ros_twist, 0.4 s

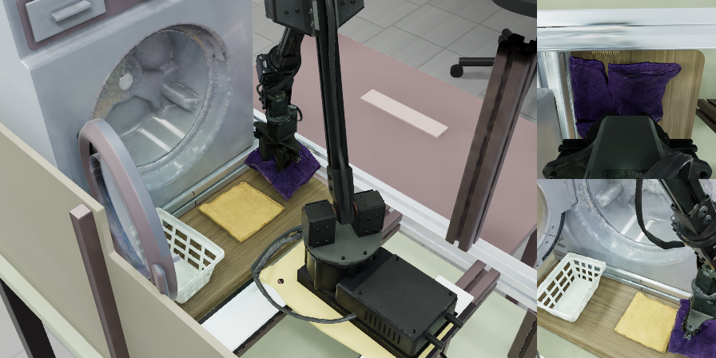R 248 -139 65, -2 0 -100, -100 -2 2, 24. Camera -330 465 805, 51 -52 -68, -71 -70 0

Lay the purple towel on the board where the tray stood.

twist: {linear: {x: -0.002, y: 0.000, z: -0.037}, angular: {x: 0.00, y: 0.00, z: 0.00}}
gripper: {position: 0.000}
